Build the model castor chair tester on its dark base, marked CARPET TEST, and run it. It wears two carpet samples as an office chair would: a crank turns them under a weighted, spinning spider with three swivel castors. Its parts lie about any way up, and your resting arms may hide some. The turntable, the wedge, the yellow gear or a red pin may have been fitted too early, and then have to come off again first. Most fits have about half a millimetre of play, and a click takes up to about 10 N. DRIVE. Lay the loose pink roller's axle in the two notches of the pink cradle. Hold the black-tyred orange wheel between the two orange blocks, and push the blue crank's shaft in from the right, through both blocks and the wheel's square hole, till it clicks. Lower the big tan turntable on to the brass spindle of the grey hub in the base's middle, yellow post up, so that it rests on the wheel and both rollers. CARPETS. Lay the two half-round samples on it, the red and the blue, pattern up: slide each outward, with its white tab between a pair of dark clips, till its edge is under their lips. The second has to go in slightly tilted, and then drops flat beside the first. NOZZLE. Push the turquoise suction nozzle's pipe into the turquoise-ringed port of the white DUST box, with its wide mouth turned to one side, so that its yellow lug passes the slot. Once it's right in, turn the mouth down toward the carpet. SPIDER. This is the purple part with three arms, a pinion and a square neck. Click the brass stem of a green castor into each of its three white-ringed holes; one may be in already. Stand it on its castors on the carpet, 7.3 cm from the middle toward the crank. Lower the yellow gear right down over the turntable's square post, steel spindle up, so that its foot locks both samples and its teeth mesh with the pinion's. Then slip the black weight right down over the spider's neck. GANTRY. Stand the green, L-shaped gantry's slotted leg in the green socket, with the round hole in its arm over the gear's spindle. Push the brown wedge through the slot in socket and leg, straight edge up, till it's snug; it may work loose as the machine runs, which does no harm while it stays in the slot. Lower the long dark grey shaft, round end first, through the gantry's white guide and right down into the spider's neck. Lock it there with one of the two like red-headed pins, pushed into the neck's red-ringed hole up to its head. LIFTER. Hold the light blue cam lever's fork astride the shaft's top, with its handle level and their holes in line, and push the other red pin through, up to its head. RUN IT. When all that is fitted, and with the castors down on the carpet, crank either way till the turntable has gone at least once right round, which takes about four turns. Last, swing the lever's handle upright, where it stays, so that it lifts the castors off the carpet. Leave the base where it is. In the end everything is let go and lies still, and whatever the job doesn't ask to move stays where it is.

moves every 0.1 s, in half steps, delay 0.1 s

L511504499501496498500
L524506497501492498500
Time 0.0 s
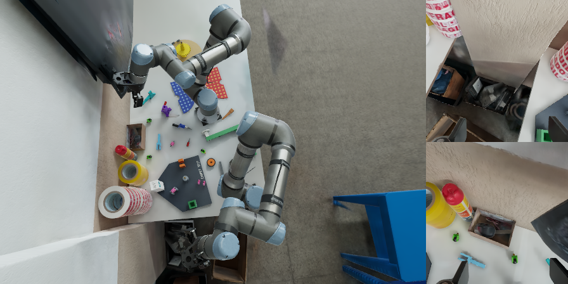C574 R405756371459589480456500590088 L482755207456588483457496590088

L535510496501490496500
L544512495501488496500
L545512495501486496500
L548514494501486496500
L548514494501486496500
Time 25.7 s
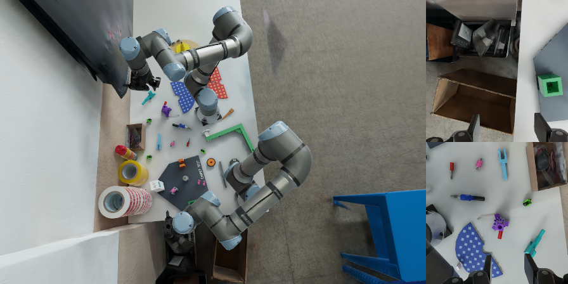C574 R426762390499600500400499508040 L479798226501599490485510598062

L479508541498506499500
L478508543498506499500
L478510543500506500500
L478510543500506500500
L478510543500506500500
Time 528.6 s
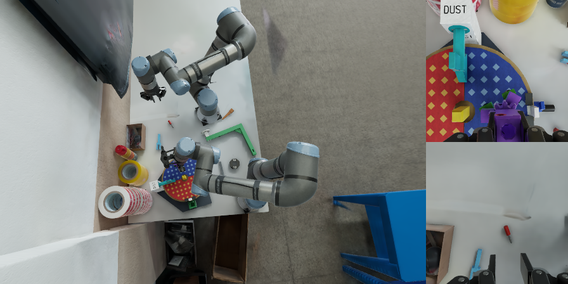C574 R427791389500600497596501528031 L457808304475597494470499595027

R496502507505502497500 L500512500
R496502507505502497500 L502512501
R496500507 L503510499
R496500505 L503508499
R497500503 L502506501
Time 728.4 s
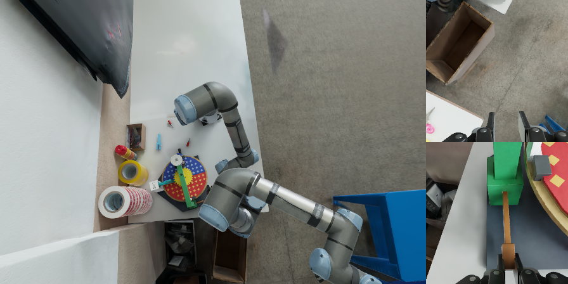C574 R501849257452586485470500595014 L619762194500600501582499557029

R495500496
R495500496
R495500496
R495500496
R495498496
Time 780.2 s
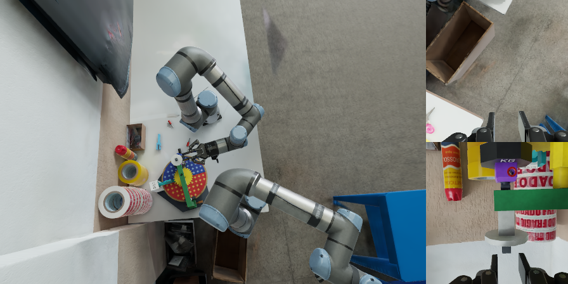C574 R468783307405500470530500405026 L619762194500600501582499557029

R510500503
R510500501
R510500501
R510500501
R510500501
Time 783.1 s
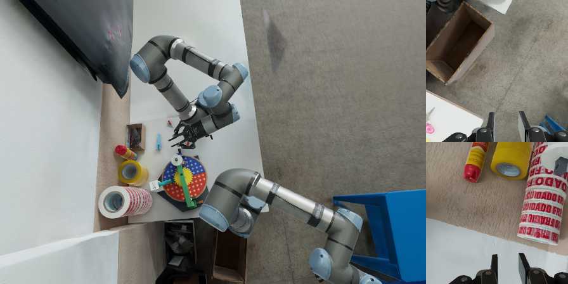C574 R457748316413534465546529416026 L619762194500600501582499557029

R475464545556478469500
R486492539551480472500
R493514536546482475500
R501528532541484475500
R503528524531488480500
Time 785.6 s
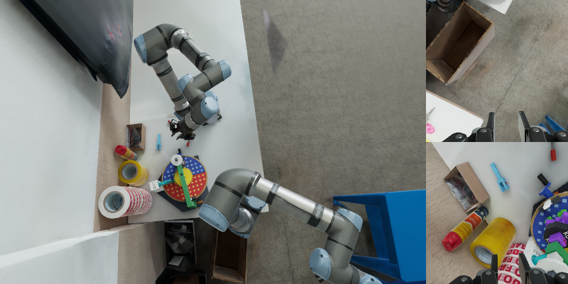C574 R458769330445582486578545456026 L619762194500600501582499557029

R506550508510496488500
R506550508510498488500
R506550508510498488500
R506550508510498488500
R506552508509498490500
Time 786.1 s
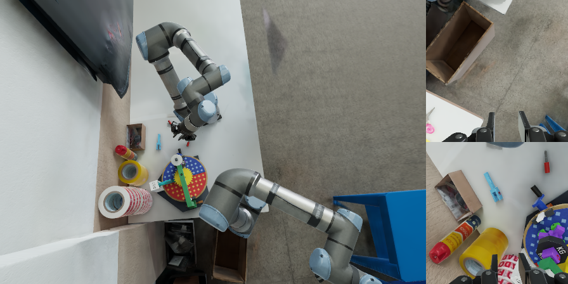C574 R459777331450586489581542459026 L619762194500600501582499557029

R506552508509498490500
R506552508509498490500
R506552508508498488500
R506552508508498488500
R506550506508498488500
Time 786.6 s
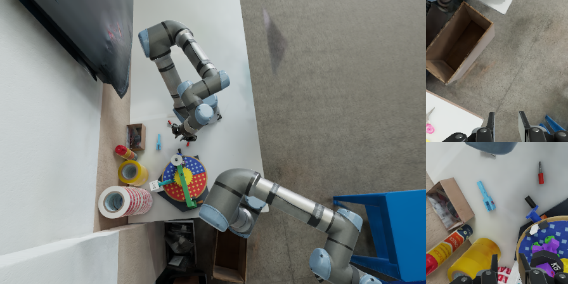C574 R460784332454589492584540462026 L619762194500600501582499557029

R506550506508498488500
R506550506507498490500
R506552508507498490500
R504552508508498488500
R504552508508498488500
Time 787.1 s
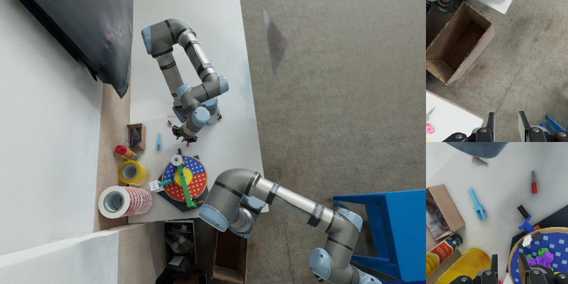C574 R461791333460592495586536465026 L619762194500600501582499557029

R504552508508498488500
R504552508508498488500
R504552508508498488500
R504552508508498488500
R504552508506498487500
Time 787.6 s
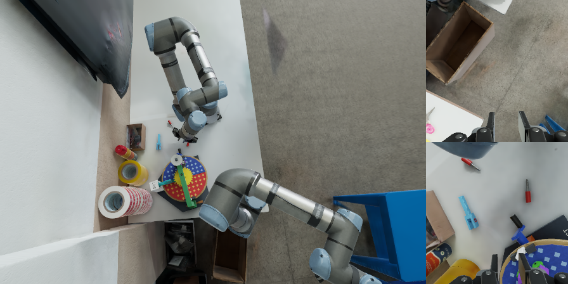C574 R462799334466594499589532467026 L619762194500600501582499557029

R504552508506498487500
R504552508506498487500
R502552507506498487500
R502552507506496487500
R502552507507496485500
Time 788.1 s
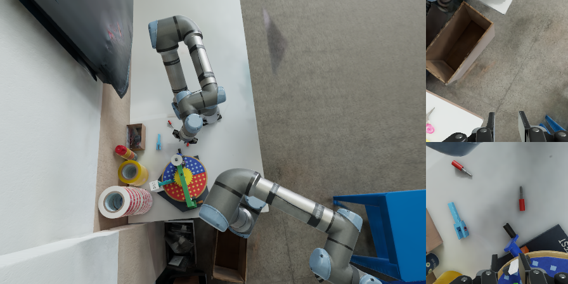C574 R463806335472596502591527469026 L619762194500600501582499557029

R502550507507498485500
R502550507507498485500
R502550507507498485500
R502552507507498485500
R502552507507498485500
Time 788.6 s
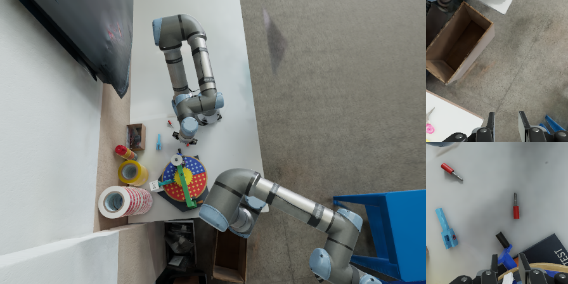C574 R463814336480598504594521472026 L619762194500600501582499557029

R502552507507498485500
R501552509507498485500
R501552509505498485500
R500550508504498487500
R500538506504498489500
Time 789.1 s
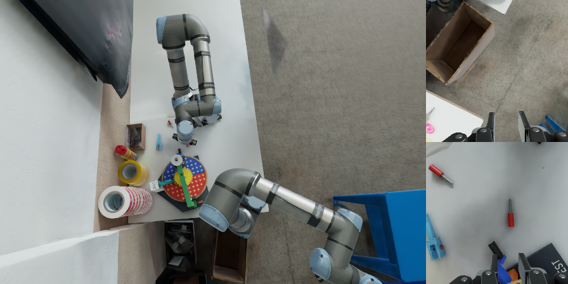C574 R464820337486599507595515473026 L619762194500600501582499557029

R500536506503498490500
R498534506503498490500
R498534506503498490500
R498532506504498489500
R498532506503498490500
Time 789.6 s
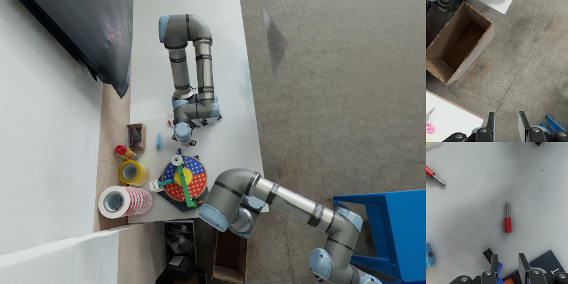C574 R464826338493599509596510475026 L619762194500600501582499557029

R499528504503498490500
R499526504503500490500
R501524504502500492500
R501522504502500492500
R501520504502500494500
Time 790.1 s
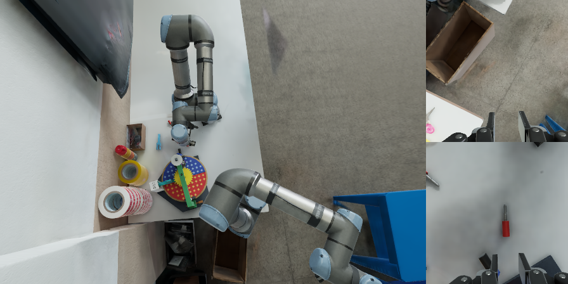C574 R464830338497599510597505476026 L619762194500600501582499557029

R499518504
R499518504502500494500
R499516504
R499514504
R499514504501498496500
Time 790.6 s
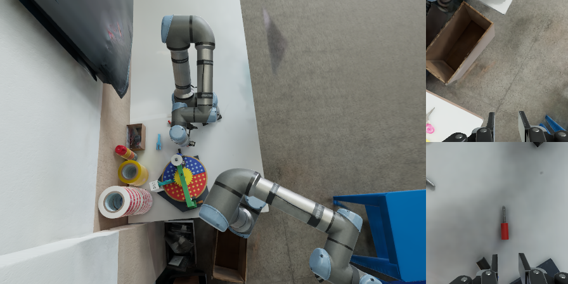C574 R464833338500599511597503476026 L619762194500600501582499557029

R499512504
R499512504
R499510504503500497500
R499510504
R499510502
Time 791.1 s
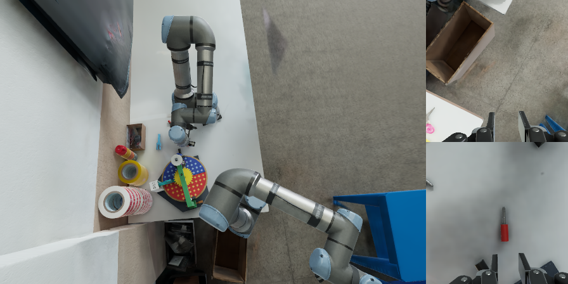C574 R464834339502599512597501476026 L619762194500600501582499557029

R499510502501500496500
R499510502
R499510502
R499510502
R499508502501500498500
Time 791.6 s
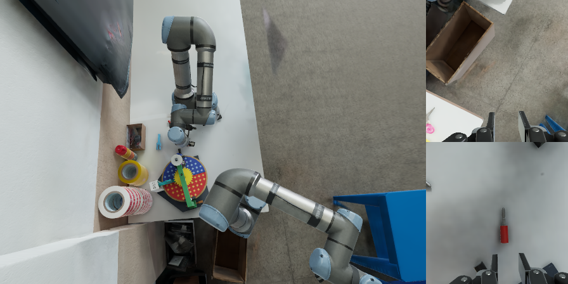C574 R464836339503599513597500477026 L619762194500600501582499557029

R499506502
R499504502
R499504502
R499504502
hold
hold
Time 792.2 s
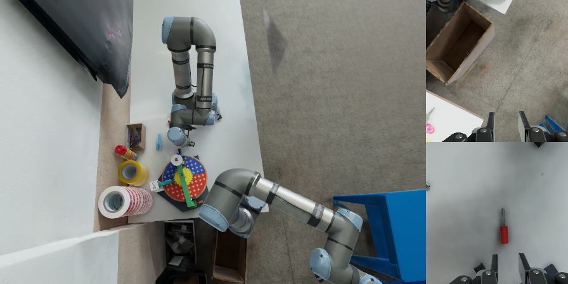C574 R464836339504599513597499477026 L619762194500600501582499557029

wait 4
R501510503
R501522504
R503534505
R502540507
R503538505
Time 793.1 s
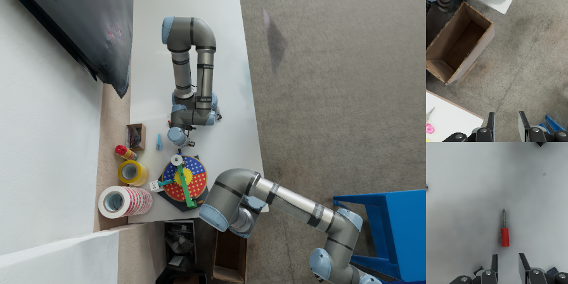C574 R464838339504599513597499476026 L619762194500600501582499557029

R503538505
R503536505
R503534505
R503534505
R503530505
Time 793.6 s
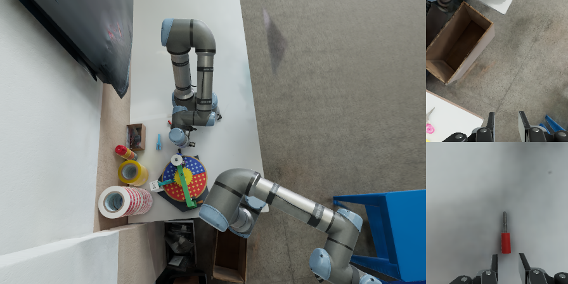C574 R464845340504599513597499476026 L619762194500600501582499557029

R503528505
R501520503
R501518503
R501518503
R501518503
